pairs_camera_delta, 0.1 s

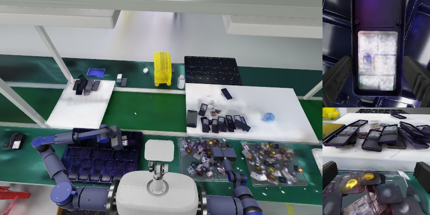R 434 259 1281, 5 -58 82, 100 4 -4, 82. L -282 257 1274, 21 49 85, 23 82 -53, 51. Camera 1308, 1 -56 -83

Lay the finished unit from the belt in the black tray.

R: position x=-2 y=+0 z=-1 | L: position x=-10 y=+25 z=-24 rotation rx=-0.5 ry=+5.3 rz=+6.1 grip=-41
